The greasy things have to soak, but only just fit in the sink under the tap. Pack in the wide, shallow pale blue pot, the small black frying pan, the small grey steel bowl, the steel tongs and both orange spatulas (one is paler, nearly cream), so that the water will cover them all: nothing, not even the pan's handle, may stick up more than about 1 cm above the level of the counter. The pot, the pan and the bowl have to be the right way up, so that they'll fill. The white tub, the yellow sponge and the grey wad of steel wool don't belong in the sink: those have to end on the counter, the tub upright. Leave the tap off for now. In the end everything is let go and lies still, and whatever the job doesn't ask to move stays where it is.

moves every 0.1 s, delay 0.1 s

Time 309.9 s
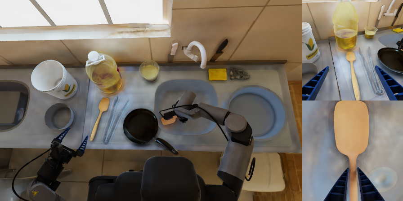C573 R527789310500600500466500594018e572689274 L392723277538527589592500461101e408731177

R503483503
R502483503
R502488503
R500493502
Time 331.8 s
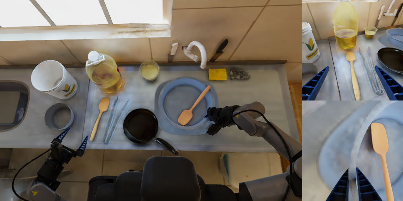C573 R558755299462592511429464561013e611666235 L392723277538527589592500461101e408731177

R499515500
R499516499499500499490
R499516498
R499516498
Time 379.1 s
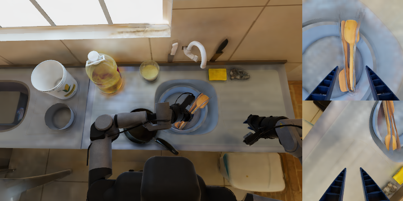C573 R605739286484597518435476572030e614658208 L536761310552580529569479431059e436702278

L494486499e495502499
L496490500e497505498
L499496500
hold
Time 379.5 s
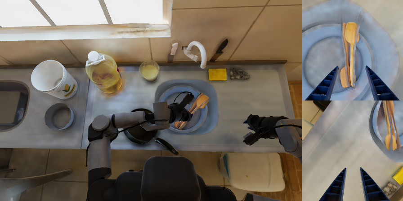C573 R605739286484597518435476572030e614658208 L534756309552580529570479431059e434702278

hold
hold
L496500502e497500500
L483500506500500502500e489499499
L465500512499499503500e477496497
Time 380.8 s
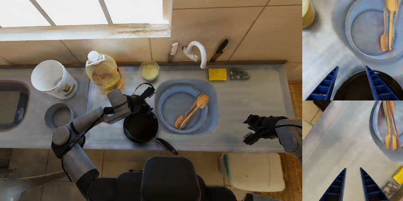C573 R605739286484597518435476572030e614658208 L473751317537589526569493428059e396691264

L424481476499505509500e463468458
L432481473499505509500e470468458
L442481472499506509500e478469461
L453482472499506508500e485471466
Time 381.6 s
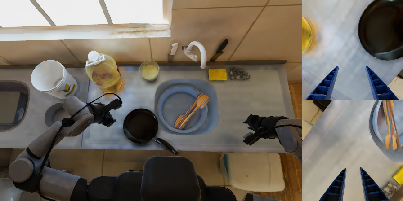C573 R605739286484597518435476572030e614658208 L429738300519596519556505417059e377669238

hold
hold
hold
hold
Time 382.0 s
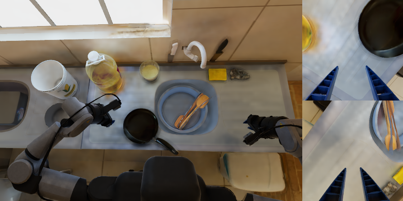C573 R605739286484597518435476572030e614658208 L428738299518597518556505417059e376668237

L497500500e500498498
L489501501500501502500e500495496
L477503502500503504500e500491494
L466503503500504506500e500488491
L455503502500503508500e500486489
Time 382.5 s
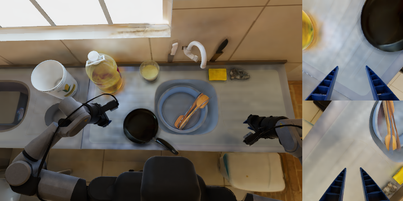C573 R605739286484597518435476572030e614658208 L421739300515597517552507415059e376666235

L447502500500503508500e500485485
L440501496499503508500e500485482
L434499492499502508500e500486480
L432498487500501507500e500488477
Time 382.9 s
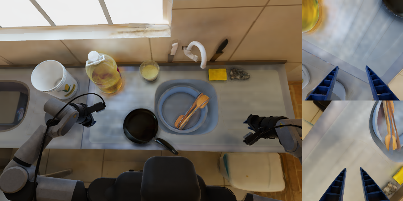C573 R605739286484597518435476572030e614658208 L399740299504599516545513411059e376660229

L432499482500501506500e499490475
L435500477500500506500e499494475
L442501475500499505500e499497476
L451502475500500503500e499500479
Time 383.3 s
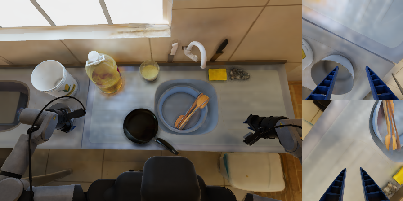C573 R605739286484597518435476572030e614658208 L371740292496599516541516410059e375656219

L461502478e499502482
L471502482e499502487
L483501490500499501500e500501492
L493501496e500501497
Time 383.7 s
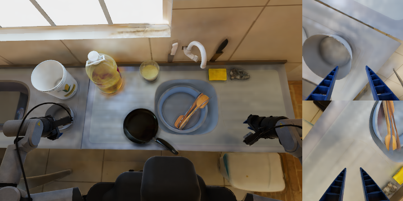C573 R605739286484597518435476572030e614658208 L357741285494599516540517410059e375656213

hold
hold
hold
hold
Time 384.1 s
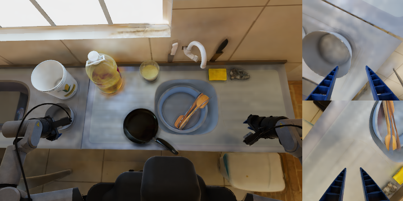C573 R605739286484597518435476572030e614658208 L355741284493599516540517410059e375657212

L499505501500500500481
L499511502500500500481
L499514502500500500489
L498513501
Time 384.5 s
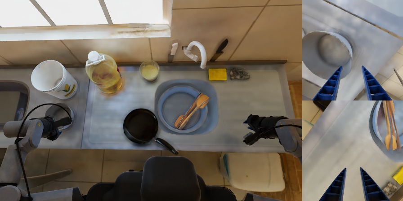C573 R605739286484597518435476572030e614658208 L355743284493598516540518410042e375657213

L498511501
L499510501
L500508500
L500508500
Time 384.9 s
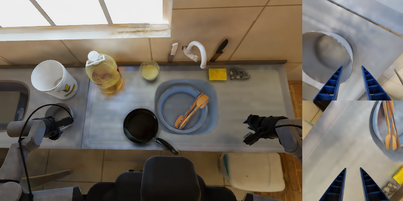C573 R605739286484597518435476572030e614658208 L354747285493598516540518410041e375657215

L500508501
L499508501
L499507500
L500507500
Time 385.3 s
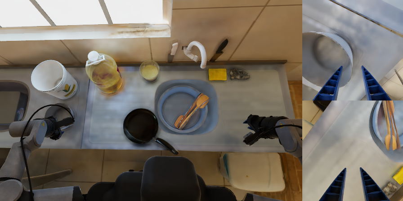C573 R605739286484597518435476572030e614658208 L354750286493598516540518410041e374658216

L500506500
L500505500
L500505500
L500505501
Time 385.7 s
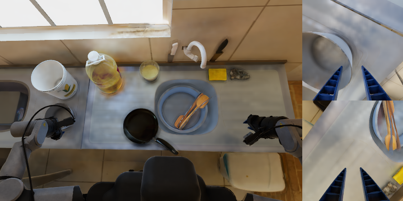C573 R605739286484597518435476572030e614658208 L354752286493598516540518410041e374658217

L500505501
L500505500
L500505500
L500505500
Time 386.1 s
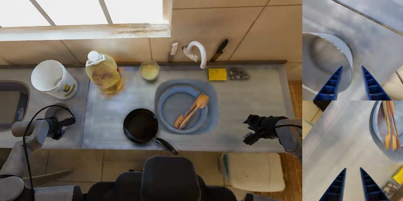C573 R605739286484597518435476572030e614658208 L354753286493598516540518410041e374658218

L500505500
L500505500
L500505500
L500504500
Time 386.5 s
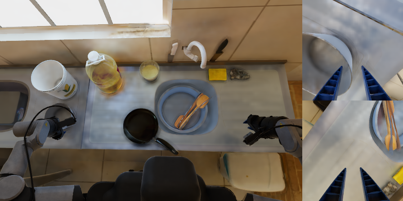C573 R605739286484597518435476572030e614658208 L354755286493598516540518410041e374659218

L500502500
hold
hold
L500501500500500500460
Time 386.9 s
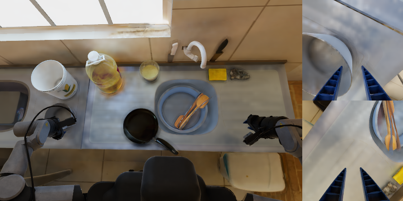C573 R605739286484597518435476572030e614658208 L354755286493598516540518410041e374659219

L500501500500500500460
L500501500500500500475
L500501500500500500494
hold
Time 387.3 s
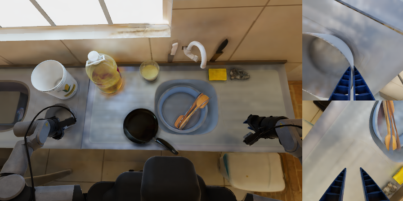C573 R605739286484597518435476572030e614658208 L354756286493598516540518410004e374659219

hold
hold
L501495496
L502490493
L502486493
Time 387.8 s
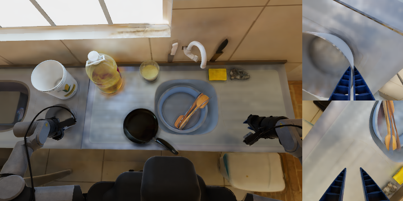C573 R605739286484597518435476572030e614658208 L354755286493598516540517410004e374659218

L502484497
L501485497
L501485497
L501484496
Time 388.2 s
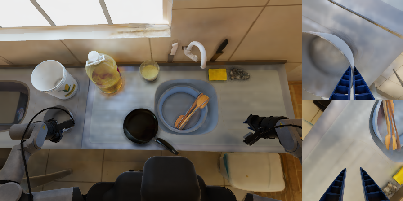C573 R605739286484597518435476572030e614658208 L355750282493599515540516410004e375657213

L502484496
L501489499
L500494502
L499496503
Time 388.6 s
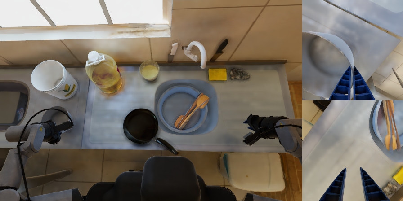C573 R605739286484597518435476572030e614658208 L355746279493599515540517410004e375656210

L499497503
L499497503
L499498502
L499498501
hold
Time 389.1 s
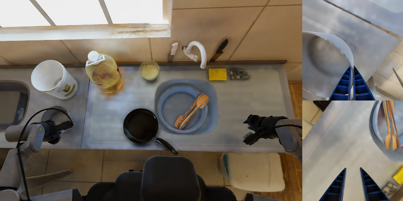C573 R605739286484597518435476572030e614658208 L355745280493598516540517410004e375656210

hold
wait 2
L508500505500501499498e500500504
L530499517500504497498e499501511
L560499529499509496498e498502521
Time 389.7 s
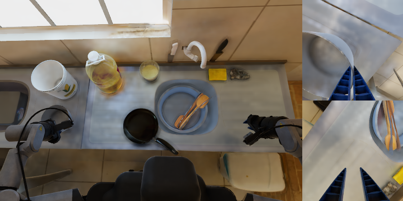C573 R605739286484597518435476572030e614658208 L356745281493598517540518410004e375656210

L585495535499514495498e499503530
L600490532499517496498e501502536
L606486522499518498498e504501540
L604484510500519500498e508499541
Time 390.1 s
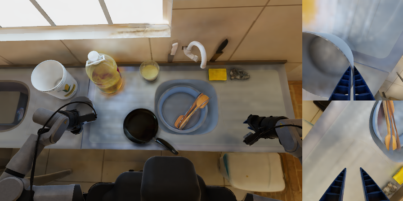C573 R605739286484597518435476572030e614658208 L393742293502599515524514404004e376657223

L593484498501518502498e511497539
L578485490502517504498e512496536
L560487486503515504498e512496530
L542491487503512504498e510497522
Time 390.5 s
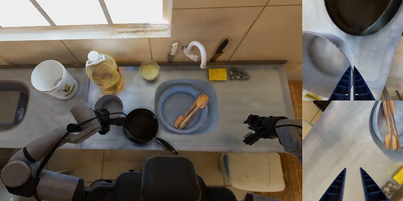C573 R605739286484597518435476572030e614658208 L429736290503599516501516401004e380656238

L523495491502507503498e507498514
L509498496501503501498e503499505
L502500499
hold
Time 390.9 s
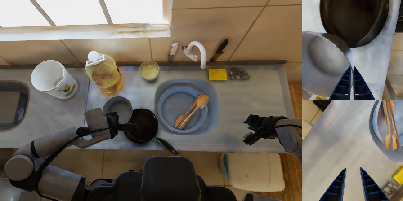C573 R605739286484597518435476572030e614658208 L437734287501598518492518402004e383655243

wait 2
L502501501e501500503
L508501507500502500498e505501510
L515500517500504499498e510502519
L523500524500505499498e516502527
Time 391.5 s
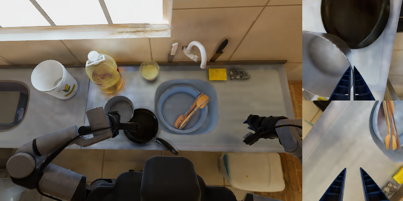C573 R605739286484597518435476572030e614658208 L440734289502598518490518402004e385656246

L531502529500506499498e522503534
L538504532500508499498e528505538
L544506533500508499498e534506540
L550508532500508499498e540507540
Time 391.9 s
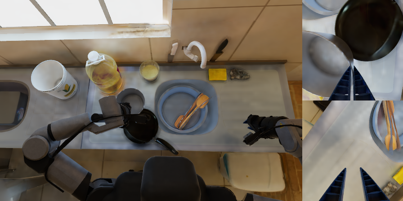C573 R605739286484597518435476572030e614658208 L451735299504598518482518403004e393657258

L555510529500509499498e546509537
L557512525500509500498e550510534
L558514520500509501498e553511529
L558515515500508501498e554511524
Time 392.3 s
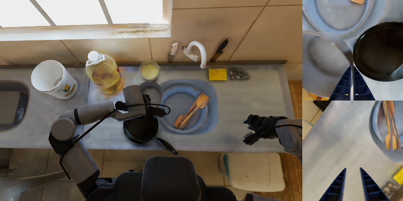C573 R605739286484597518435476572030e614658208 L477740311508598517468519407004e415661273

L555515511500508501498e552512518
L550515507500507501498e548511512
L543514503500506501498e542510507
L535512500501505501498e534509504
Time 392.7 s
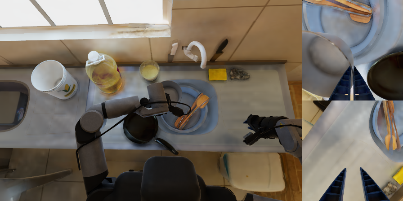C573 R605739286484597518435476572030e614658208 L500746314508598516458518411004e435666280

L526509499501504501498e525507502
L515505499e516504501
L505502501e506501500
hold
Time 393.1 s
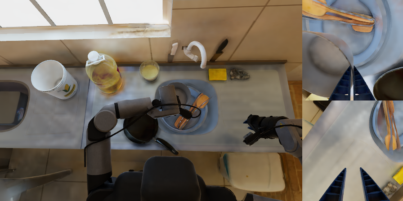C573 R605739286484597518435476572030e614658208 L509749313508598517454519413004e445668280

hold
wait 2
L500506499
L500512499
L499516498
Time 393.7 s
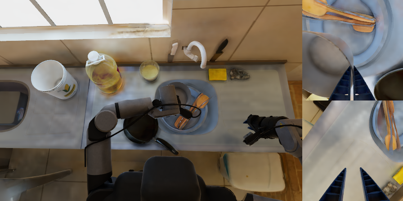C573 R605739286484597518435476572030e614658208 L509749314508598517454519413004e445668280

L498517498
L499516498499499500498e503502500
L499516498e503501500
L499514500
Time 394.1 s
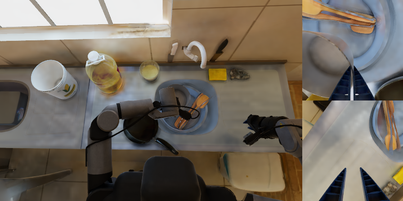C573 R605739286484597518435476572030e614658208 L509756313509598516454518413004e446671281

L499513500
L498515499
L498516499
L499516499
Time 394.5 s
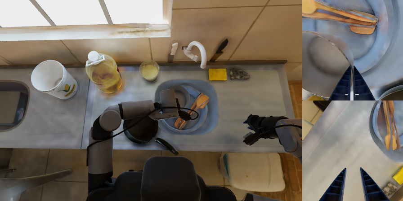C573 R605739286484597518435476572030e614658208 L509761313508598517454519413004e447672281

L499516499
L499516500
L499516500
L499516499
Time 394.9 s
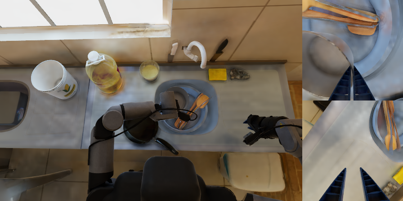C573 R605739286484597518435476572030e614658208 L509768313508598517454519413004e447676281

L499515499
L499514499
L499512500
L499511499
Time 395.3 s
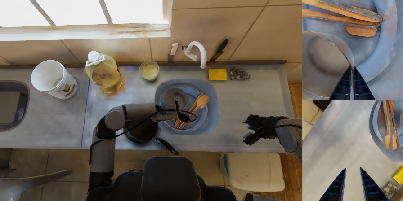C573 R605739286484597518435476572030e614658208 L509773313508598517454519413004e448679281

L499511499
L499510499
L499509500
L499508500
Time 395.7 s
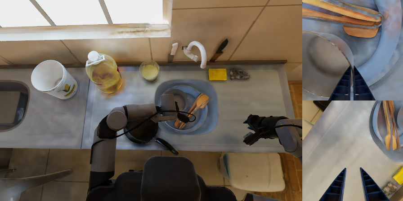C573 R605739286484597518435476572030e614658208 L509777313508598517454518413004e449681281

L499507499
L499507499
L499506500
L499506500
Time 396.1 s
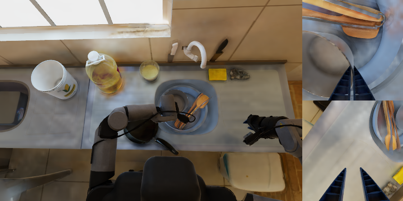C573 R605739286484597518435476572030e614658208 L509779313508598517454518413004e449683281

L499506500
L499506499
L499505499
L499505499
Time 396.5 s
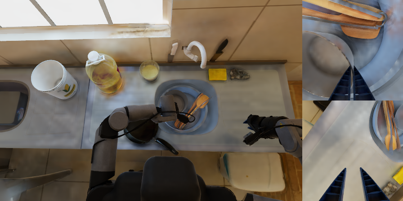C573 R605739286484597518435476572030e614658208 L509781313508598517454518413004e450684281

L499505500
L499506500
L500506499
L499506499
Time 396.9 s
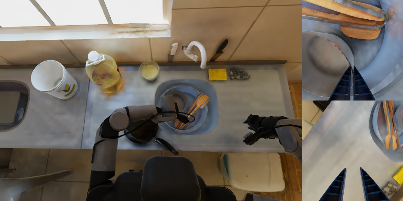C573 R605739286484597518435476572030e614658208 L509782313508598517455519413004e450685281

L499505500
L499503500
L500502499
hold
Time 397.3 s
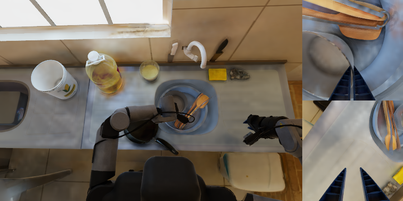C573 R605739286484597518435476572030e614658208 L509784313508598517455518413004e450686281

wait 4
L500500500500499500525
L500500500500499500526
L500500500500500500518
hold
